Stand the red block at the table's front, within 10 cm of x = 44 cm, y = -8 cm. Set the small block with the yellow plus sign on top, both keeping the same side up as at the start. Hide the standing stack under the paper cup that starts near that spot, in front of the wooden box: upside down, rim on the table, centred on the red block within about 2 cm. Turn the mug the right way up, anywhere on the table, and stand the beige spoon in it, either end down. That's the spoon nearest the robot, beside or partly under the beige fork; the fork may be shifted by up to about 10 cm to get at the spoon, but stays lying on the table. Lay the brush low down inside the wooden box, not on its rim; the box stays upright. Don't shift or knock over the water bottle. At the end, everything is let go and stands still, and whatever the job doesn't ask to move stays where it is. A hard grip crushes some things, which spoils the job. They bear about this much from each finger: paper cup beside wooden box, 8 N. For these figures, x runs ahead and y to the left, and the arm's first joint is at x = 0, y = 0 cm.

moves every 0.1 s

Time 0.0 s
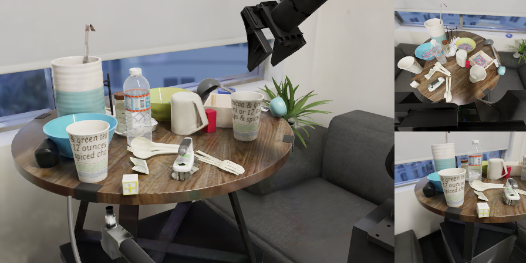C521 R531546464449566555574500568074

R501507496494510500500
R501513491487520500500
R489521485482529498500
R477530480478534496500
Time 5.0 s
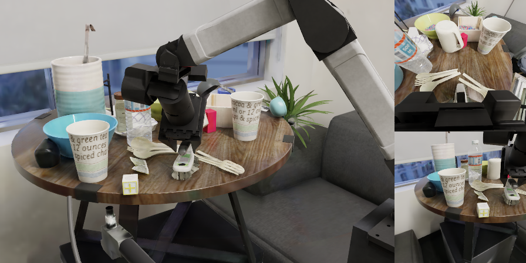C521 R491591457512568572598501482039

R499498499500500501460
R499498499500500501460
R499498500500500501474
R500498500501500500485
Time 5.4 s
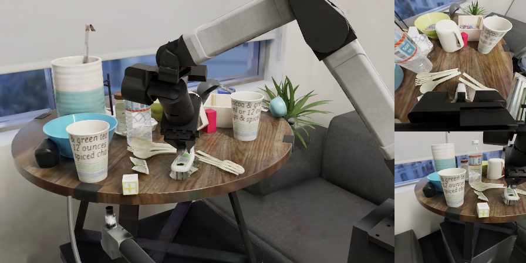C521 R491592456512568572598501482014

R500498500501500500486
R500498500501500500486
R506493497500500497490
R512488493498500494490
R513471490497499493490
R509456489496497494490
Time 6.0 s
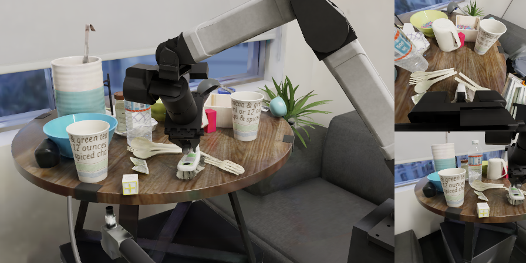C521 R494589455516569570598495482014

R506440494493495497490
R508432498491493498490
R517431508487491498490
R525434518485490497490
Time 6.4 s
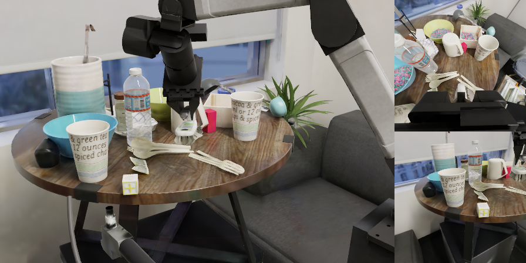C521 R494569456510575566599497489014

R532442533485488498490
R533448540485485499490
R528457546488480501490
R521461550491476504490
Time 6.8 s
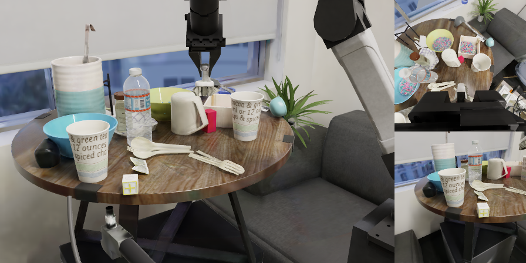C521 R503550472500581558600502498014

R515474558496472505490
R511486565500469505490
R510503574504468502490
R509510581509467502490
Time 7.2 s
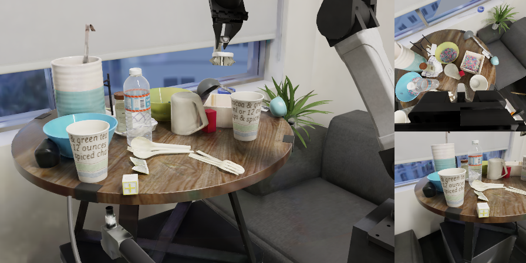C521 R512541493481580557598509520014

R507516583513468502490
R507518582517470502490
R503528578517474500490
R499538574516477499490
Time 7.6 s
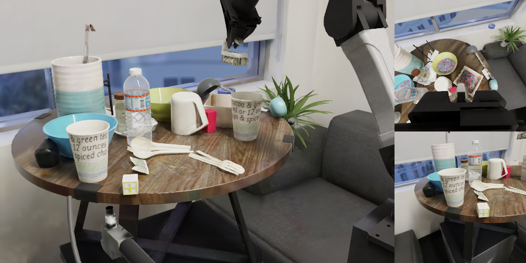C521 R520545516467572561590506543014

R495549567512482499490
R495558561509486499490
R494560548505490498490
R493558538503493498490
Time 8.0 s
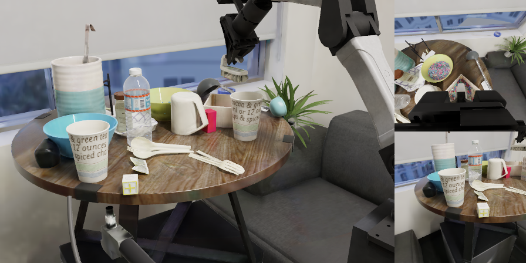C521 R521560532461569561585501553014

R493544527502496499490
R493533520501497500490
R495521514
R497515512
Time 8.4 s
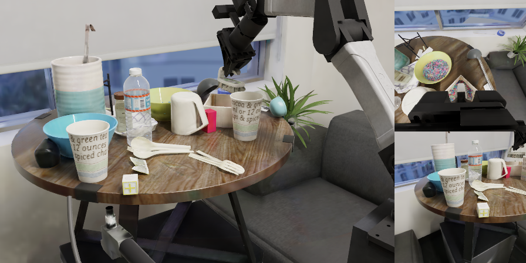C521 R519568536460569560583501555014

R498511510
R499511510
R499511510
R499511509
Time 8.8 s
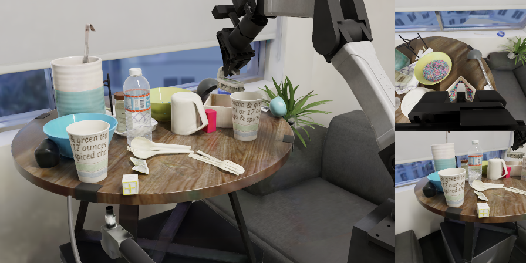C521 R519568536459568561583501556014

R500511508
R500507505
R500501503
R499496502
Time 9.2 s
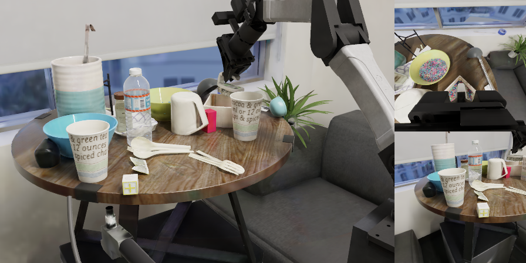C521 R520572538460569560583501555014

R498494501
R499496500
hold
hold
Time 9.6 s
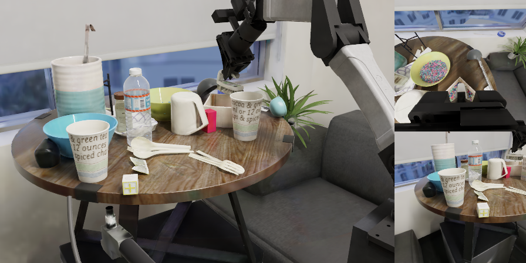C521 R519571539459568561583500556014

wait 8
R498502502502500501490
R497504506504500502490
R497514505503500502490
R498516504503500501490
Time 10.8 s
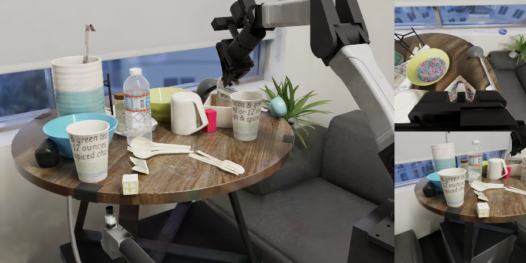C521 R519577538459569560583501556014

R498516503504500502490
R498515503504500502490
R498509503504500502490
R497500505505500502490
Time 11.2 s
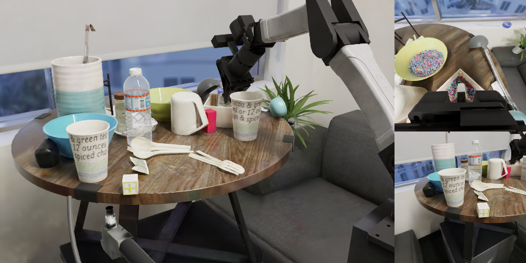C521 R520587537460571558583501556014

R497496506505500502490
R499501502
hold
hold
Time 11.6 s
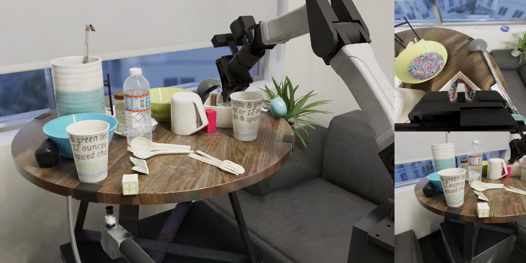C521 R519587539459568561583500556014

hold
R501502498
R501502498
R501502498
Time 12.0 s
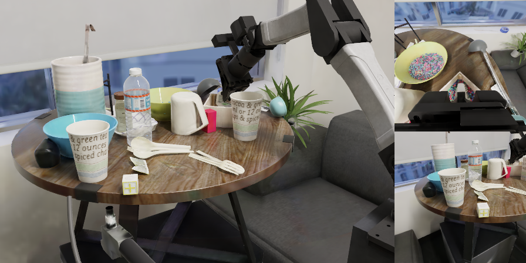C521 R519587539459567562583500556014

R501502498
R501502498
R501502498
R501502498
R501502498
R501502498
R501502498
R501502498499500499538
R502502498499500499538
R501502498499500499534
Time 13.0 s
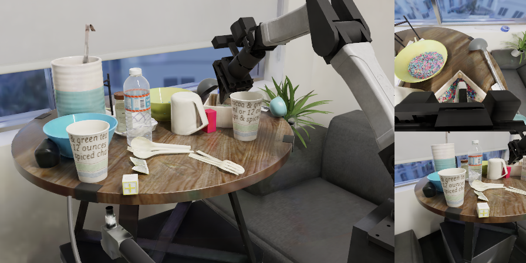C521 R519588538459568560583500556047

R500498501500500500512
R499495503
R499494504
R498494504
R498494503
R501490499501500501500
R504487495500500500500
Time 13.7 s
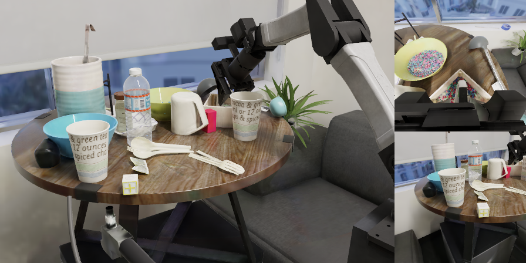C521 R520589537459569560583500556052

R509476485499500500500
R514465477498500499500
R519453468498500499522
R521446465498501499522
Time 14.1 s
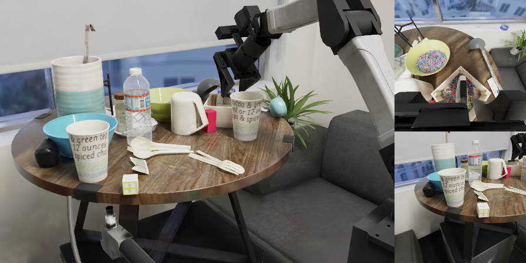C521 R523578531460570559583500556069

R523440463499501499511
R524438462499502499500
R524437465502504499500
R524437467504506499500
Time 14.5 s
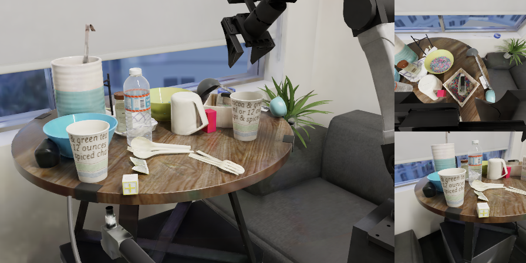C521 R528554521459566563583499555074

R524444468508509500500
R522451466510511500500
R522463463514514502500
R516468463518516504500
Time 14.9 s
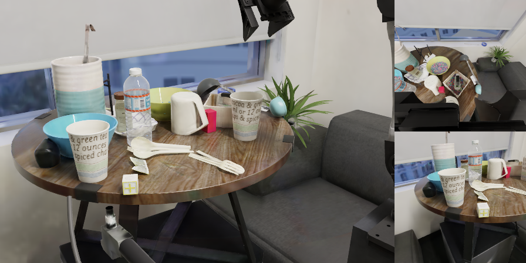C521 R536537509466557574588492547074

R514480459521517506500
R513485459523519509500
R512490458524518513500
R510491459525517517500
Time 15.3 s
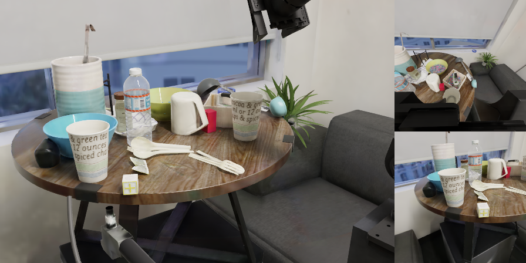C521 R540536491473541587593488534074

R506495467524515520500
R502498473523513522500
R497508485519511522500
R493516491517509521500
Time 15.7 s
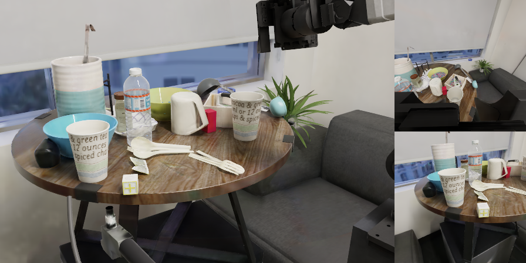C521 R540540480476520595597496525074

R489529502514507519500
R486537508512506517500
R484550517509505514500
R482560520506504511500
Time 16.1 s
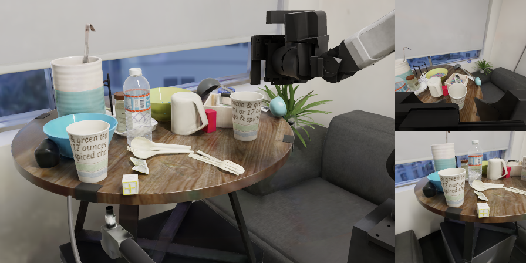C521 R537559481480512597598501520074

R484569520504503507500
R486571519502503506500
R489560515502503505500
R492549513502503505500
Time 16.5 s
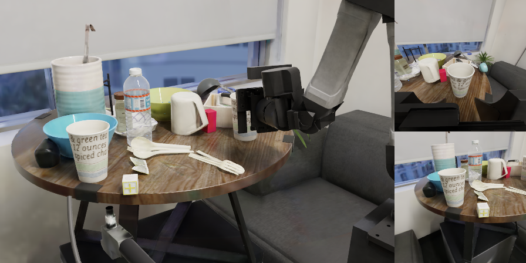C521 R533588486482519596598496519074

R495527510504503506500
R496514509504503507500
R496500508505502507500
R497494507504502507500
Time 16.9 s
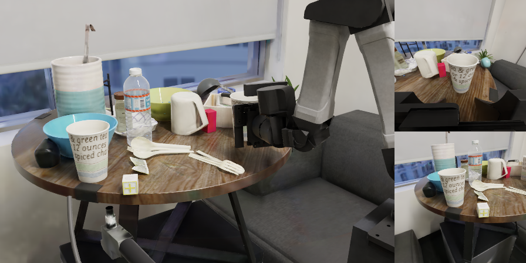C521 R531594487482518597598497519074

R500496505503502505500
R501499503501502504500
R502501503501502503500
R502502502500502503500
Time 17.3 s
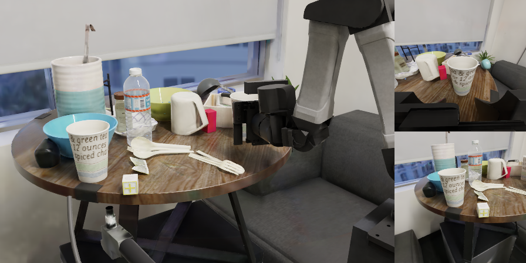C521 R531593488482516597598499518074

R503503502
R502503501
R501502501
hold
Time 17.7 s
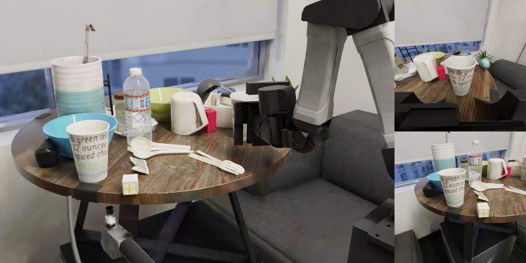C521 R531594488483515597599501517074

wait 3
R499499504501499500500
R497499509502499500500
R496500517503499500500
R495502523503498500500
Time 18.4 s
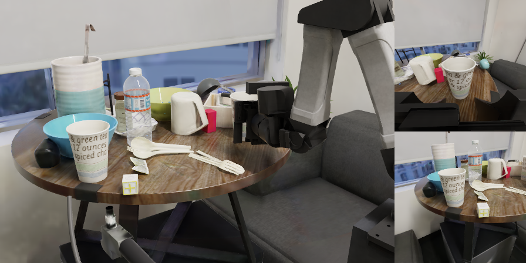C521 R532594492485513598599503514074

R494503526503498499500
R493503526504497498500
R492503525504497498500
R492504524503496498500
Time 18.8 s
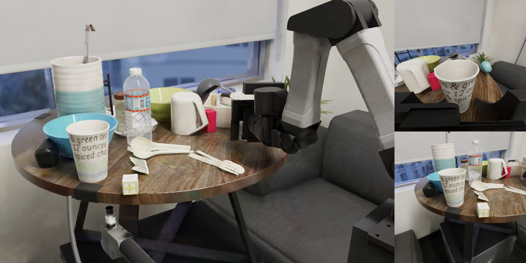C521 R531595501487510599599503513074

R494504519503497498500
R494503514502497498500
R495502506501496498500
R495501501500496497500
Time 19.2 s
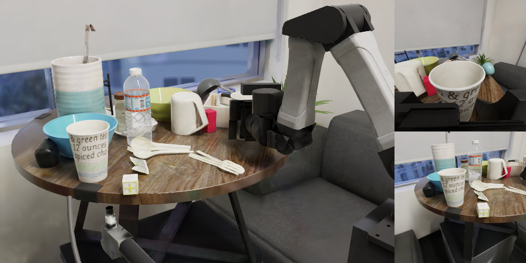C521 R530596506487508599599503513074

R496500499500497497500
R496500499500497497500
R496500499500497498500
R496500499500497498500
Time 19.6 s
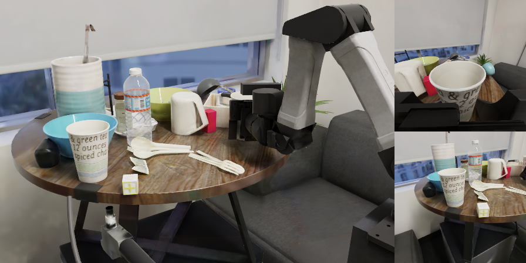C521 R530596506486508599599503514074

R497500499500497498500
R498500499
hold
hold
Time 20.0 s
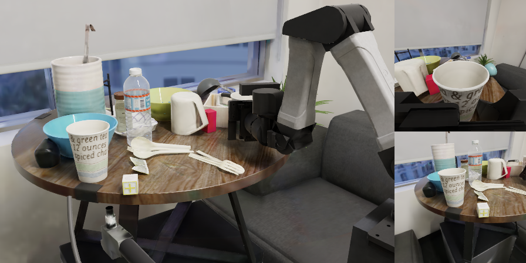C521 R529596506484508598599501516074

hold
hold
R501500499500501500489
R501500499500501500489
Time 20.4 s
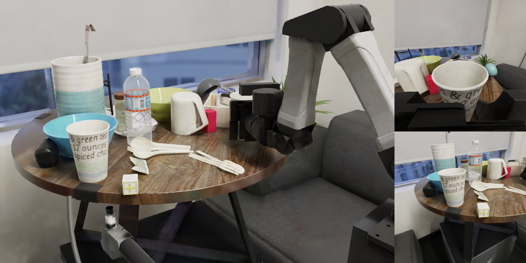C521 R529596506484508598599501516065

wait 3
R502501497498501498500
R503502495495501496500
R504485494495501496500
R506469492496501497500
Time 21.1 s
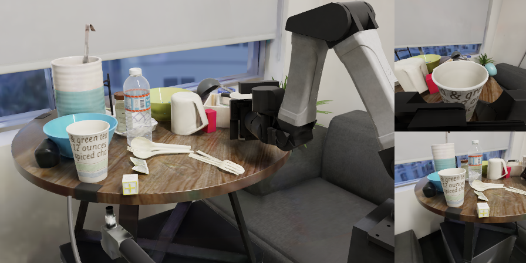C521 R530595505484511598599499516065

R504453493499501500500
R502447494502501502500
R501462495
R501479494499501499500
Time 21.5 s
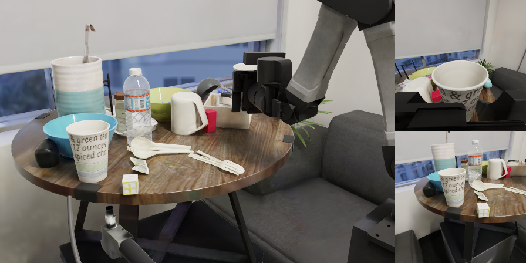C521 R530577505484505599599503516065

R501496495497500498500
R500502496497500498500
R500501497
R500498497
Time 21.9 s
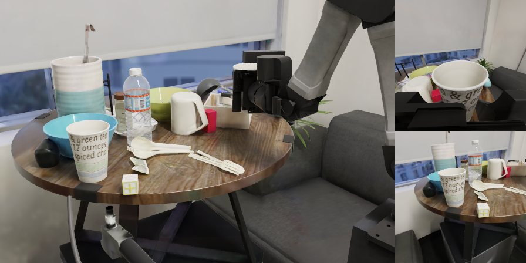C521 R531577504484508598599501516065

R499497497
R499496498
R499497498
R499497498
